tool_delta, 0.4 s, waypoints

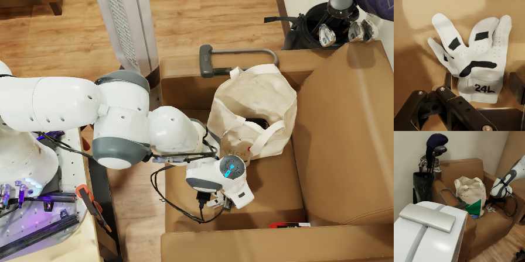R 104 1316 417, 5 100 8, 24 -9 97, 72. Camera 1112, -1 89 46, 100 1 0

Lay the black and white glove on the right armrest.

R501499499500501500447
